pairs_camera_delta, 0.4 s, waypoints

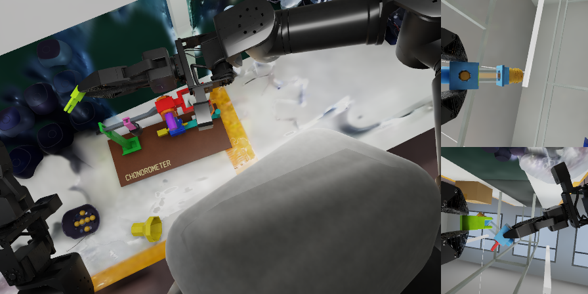R -247 -105 538, -96 27 -9, 6 -11 -99, 21. L -429 -21 484, -28 -93 -24, -96 28 5, 36. Camera 873, 0 -20 -98

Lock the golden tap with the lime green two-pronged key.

R: position x=-11 y=+2 z=-2 rotation rx=+0.1 ry=-0.4 rz=+0.0 grip=-21 | L: position x=+0 y=+0 z=+0 rotation rx=+0.1 ry=+0.0 rz=+0.0 grip=-36
